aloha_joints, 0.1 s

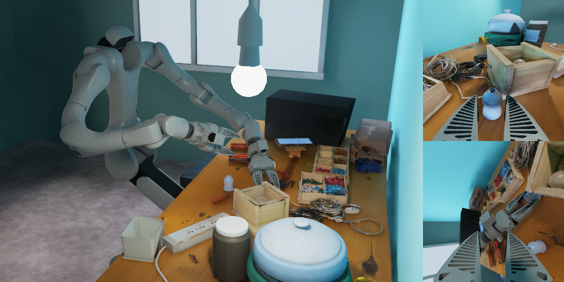R joints -75 -53 -6 -104 153 -50 -40, 531 -79 228, 42 80 -42, -10 -42 -90, 56. L joints 47 30 53 -71 -35 15 -28, 670 -44 35, 48 -73 -48, -83 -55 0, 57. Camera 1074 -1590 828, -36 87 -34, 92 39 0
[0.817, 0.529, 0.927, -1.240, -0.607, 0.262, -0.483, 0.47, -1.303, -0.917, -0.100, -1.813, 2.663, -0.869, -0.692, 0.47]

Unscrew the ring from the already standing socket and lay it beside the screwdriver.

[0.812, 0.519, 0.928, -1.226, -0.603, 0.253, -0.486, 0.48, -1.303, -0.917, -0.100, -1.813, 2.663, -0.869, -0.692, 0.47]
